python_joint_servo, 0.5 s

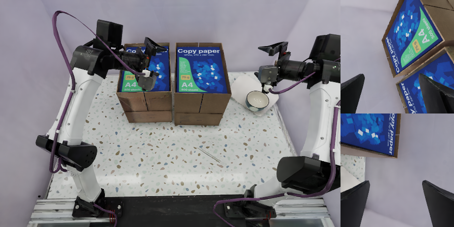R joints -18 93 113 -64 -60 -115, 415 -297 399, 61 71 -36, 43 9 90, 87. L joints -20 110 136 -65 50 104, 409 41 407, 22 -89 -41, -38 30 -87, 87. Camera -80 -1 851, 54 1 -84, 0 -100 -2
right.servo_j([-0.321, 1.631, 1.970, -1.120, -1.043, -2.007])
right.gripper.move(0.087)
left.servo_j([-0.347, 1.913, 2.375, -1.127, 0.865, 1.810])
left.gripper.move(0.087)

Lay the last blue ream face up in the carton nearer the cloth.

left.servo_j([-0.347, 1.921, 2.383, -1.126, 0.865, 1.810])
